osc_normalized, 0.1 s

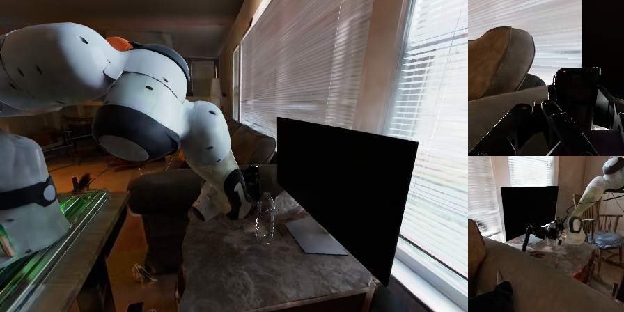R 661 299 202, 79 58 18, 59 -81 0, 45. Camera 359 -484 509, 25 93 -27, 97 -26 1

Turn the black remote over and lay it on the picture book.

[-0.033, -0.023, -0.011, 0.000, 0.000, 0.000, 0.88]
